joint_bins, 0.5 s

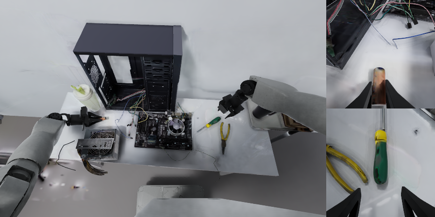R joints -50 -50 84 76 4 12 62, 522 -262 84, -19 29 -94, 84 54 0, 52. L joints 16 41 -29 -41 23 -32 72, 512 414 27, 25 -84 -48, -96 -28 0, 17. Torso joints -170. Base. Head 0 64. Camera 160 62 864, 45 0 -89, 0 -100 0

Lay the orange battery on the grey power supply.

128 128 128 128 128 128 128 145 110 152 138 84 140 152 127 1 128 128 128 128 128 128
